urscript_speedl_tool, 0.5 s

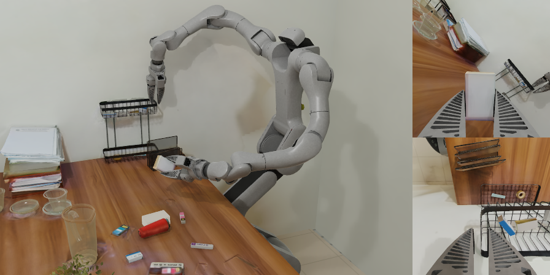R -274 626 2280, -12 94 32, -94 0 -34, 29. L -171 761 1727, -74 21 64, 30 -75 58, 60. Camera 932, 0 34 94, 100 0 0

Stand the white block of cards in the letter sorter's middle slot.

speedl(in_tool([-0.010, 0.000, -0.081, 0.00, 0.00, 0.00]), a=5) # right
rq_move(191) # right
speedl(in_tool([0.000, 0.000, 0.000, 0.00, 0.00, 0.00]), a=5) # left
rq_move(139) # left
